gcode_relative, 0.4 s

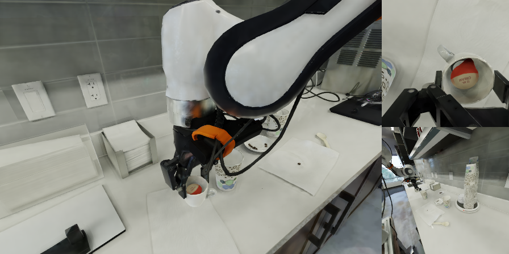R 461 349 128, -3 2 -100, 3 100 2, 63. Camera 231 544 447, 67 -56 -48, -66 -75 -3

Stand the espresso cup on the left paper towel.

G91 G1 X-0.9 Y5.1 Z-34.7 A-0.3 B0.0 C1.4 S22.8
